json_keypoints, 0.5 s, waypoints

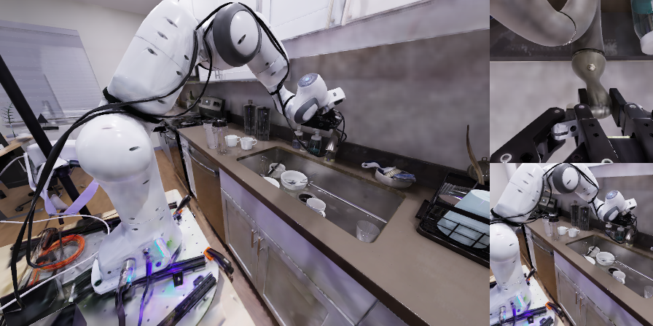R 872 -46 218, 79 -3 -61, 3 100 0, 27. Camera 29 -416 412, 53 72 -45, 80 -60 -1
{"arm": {"points": [776.7, -43.3, 291.3, 870.8, -69.7, 217.9, 872.3, -23.1, 217.9]}}

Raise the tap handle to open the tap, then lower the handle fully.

{"arm": {"points": [751.8, -42.9, 274.2, 843.5, -57.2, 197.1, 844.0, -32.4, 197.1]}}
